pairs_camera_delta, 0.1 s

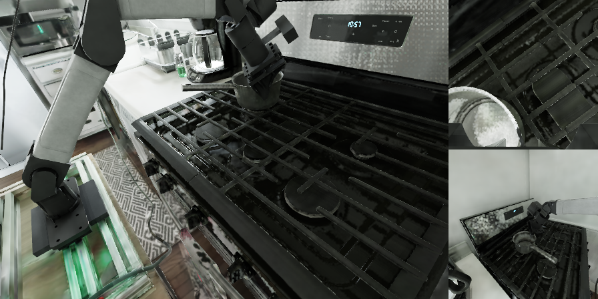R 107 -161 635, 61 52 59, 6 72 -70, 41. Camera 365, -13 -79 -60

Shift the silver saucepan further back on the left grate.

position x=+0 y=+0 z=-1 rotation rx=+0.1 ry=-0.3 rz=+0.3 grip=+1
